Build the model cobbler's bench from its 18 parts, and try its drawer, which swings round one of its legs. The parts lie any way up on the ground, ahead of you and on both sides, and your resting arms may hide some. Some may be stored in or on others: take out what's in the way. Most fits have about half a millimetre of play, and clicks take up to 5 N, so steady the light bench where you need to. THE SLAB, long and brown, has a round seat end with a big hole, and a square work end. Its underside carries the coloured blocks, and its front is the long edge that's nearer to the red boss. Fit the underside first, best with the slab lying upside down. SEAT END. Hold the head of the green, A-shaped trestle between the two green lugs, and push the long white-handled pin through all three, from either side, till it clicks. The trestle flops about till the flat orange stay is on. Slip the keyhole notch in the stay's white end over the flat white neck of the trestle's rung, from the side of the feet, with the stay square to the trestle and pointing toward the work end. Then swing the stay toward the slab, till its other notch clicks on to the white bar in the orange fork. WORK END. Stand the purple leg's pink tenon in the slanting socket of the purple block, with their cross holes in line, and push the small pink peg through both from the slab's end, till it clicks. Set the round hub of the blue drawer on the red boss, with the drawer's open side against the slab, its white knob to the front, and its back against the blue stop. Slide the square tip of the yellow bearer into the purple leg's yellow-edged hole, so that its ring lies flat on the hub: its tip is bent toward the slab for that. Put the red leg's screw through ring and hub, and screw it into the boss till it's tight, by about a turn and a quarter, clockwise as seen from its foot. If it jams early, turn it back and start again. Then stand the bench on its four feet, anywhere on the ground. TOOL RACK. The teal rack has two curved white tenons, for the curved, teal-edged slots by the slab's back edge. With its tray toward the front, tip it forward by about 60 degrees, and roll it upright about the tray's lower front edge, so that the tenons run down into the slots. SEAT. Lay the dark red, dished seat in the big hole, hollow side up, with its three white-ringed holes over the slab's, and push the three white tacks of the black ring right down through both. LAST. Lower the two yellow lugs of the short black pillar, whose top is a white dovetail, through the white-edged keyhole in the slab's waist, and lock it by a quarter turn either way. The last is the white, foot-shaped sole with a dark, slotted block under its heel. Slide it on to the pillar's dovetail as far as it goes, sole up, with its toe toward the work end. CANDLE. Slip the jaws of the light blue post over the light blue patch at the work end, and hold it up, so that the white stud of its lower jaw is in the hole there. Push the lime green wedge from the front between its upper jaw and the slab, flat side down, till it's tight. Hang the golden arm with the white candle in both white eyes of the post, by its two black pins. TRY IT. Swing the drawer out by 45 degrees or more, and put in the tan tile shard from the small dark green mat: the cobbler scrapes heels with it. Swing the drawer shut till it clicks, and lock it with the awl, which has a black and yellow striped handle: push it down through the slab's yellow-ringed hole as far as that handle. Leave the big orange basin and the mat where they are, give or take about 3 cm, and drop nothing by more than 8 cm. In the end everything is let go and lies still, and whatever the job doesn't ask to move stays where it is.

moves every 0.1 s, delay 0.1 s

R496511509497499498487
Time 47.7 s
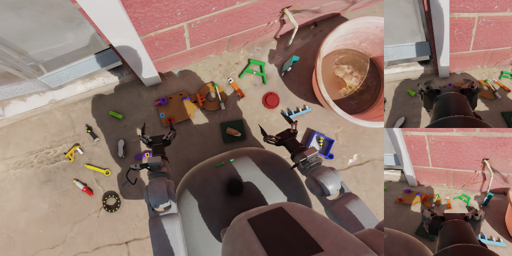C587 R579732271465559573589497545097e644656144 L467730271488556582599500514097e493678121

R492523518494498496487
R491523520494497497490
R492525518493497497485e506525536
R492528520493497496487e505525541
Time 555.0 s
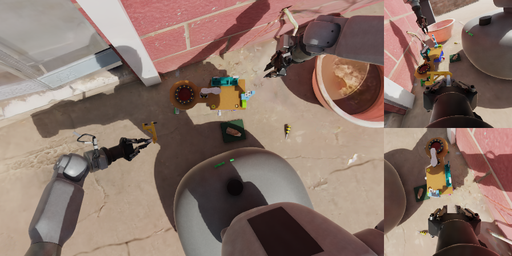C587 R575730315477597493509509599025e629585279 L462736251575559529516527405012e414628165

L508497503502505502490
L510496506503505502490
L509496505502505502490
L509496505502504501490e502506500
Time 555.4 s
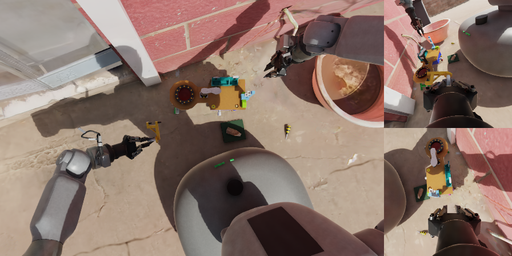C587 R575730315477597493509509599025e629585279 L464735251575561525509529405012e414628166

L508496505502504501490e502507499
L508498503502504501490
L506498503501503501490
L503498501
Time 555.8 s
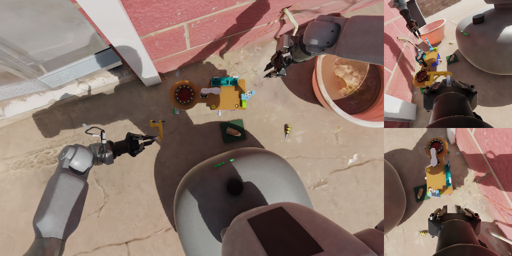C587 R575730315477597493509509599025e629585279 L467734252575562523503531405012e415630166

L501498502
hold
hold
L511497505504507503490
L522494508507514507490
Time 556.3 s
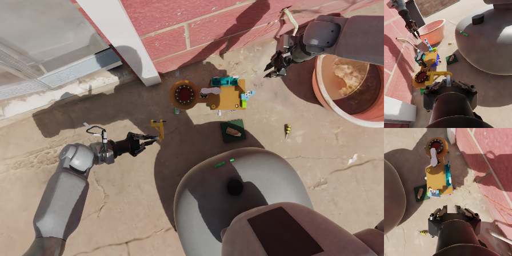C587 R575730315477597493509509599025e629585279 L468735252574564520498532405012e415630167

L531490514508516507490
L530490513508516507490
L528492512508516508490
L528492512509516509490
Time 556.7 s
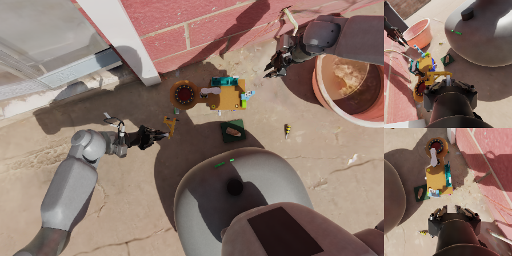C587 R575730315477597493509509599025e629585279 L478732256571570512475540412012e415631172

L529491513509515509490
L529491513509515509490
L528492513509514510490
L528493513510514510490
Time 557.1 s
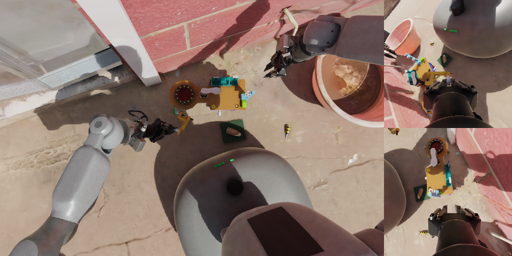C587 R575730315477597493509509599025e629585279 L489730262560580506448545427012e417633179

L528493513510514510490
L527494513510513511490
L527494513511512511490e504498522
L528495512511512511490e505498523
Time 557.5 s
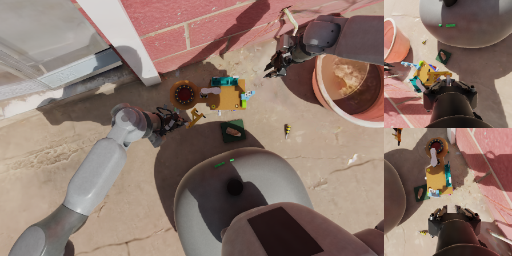C587 R575730315477597493509509599025e629585279 L497728268549587509431545443012e419634186

L527496512511511511490
L527497512511510511490
L526497513512509512490
L526497514512509512490
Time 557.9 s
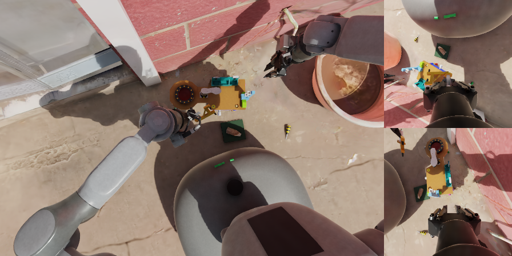C587 R575730315477597493509509599025e629585279 L506727274535592518417539461012e422635195

L526497513512509512490
L524498514513508512490
L525499514513506512490
L525499514513505512490e520506529
